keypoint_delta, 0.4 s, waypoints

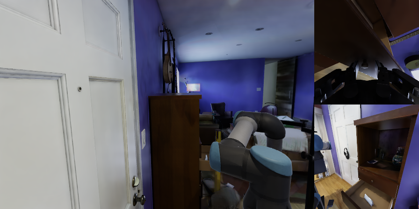R 573 647 1294, -66 37 65, 11 -82 57, 36. Camera 478, 0 12 99, 100 3 0

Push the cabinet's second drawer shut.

R395504518499496501498504496
